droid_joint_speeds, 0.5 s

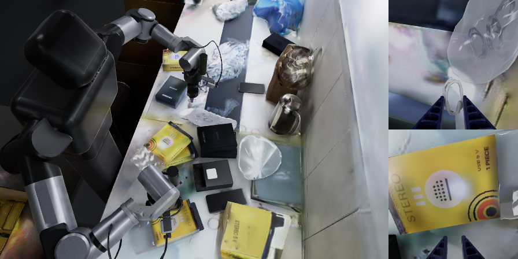R joints -47 -56 42 -112 -68 93 35, 321 -198 138, 0 0 -100, -93 -36 0, 17. L joints -14 71 -22 -101 69 77 57, 294 397 82, 4 -2 -100, 18 -98 3, 23. Camera 491 -474 1159, -11 54 -84, 98 21 0

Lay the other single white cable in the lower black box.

[0.00, 0.00, 0.00, 0.00, 0.00, 0.00, 0.00, 0.82, -0.09, -0.02, -0.01, -0.33, -0.04, 0.01, 0.07, 0.83]
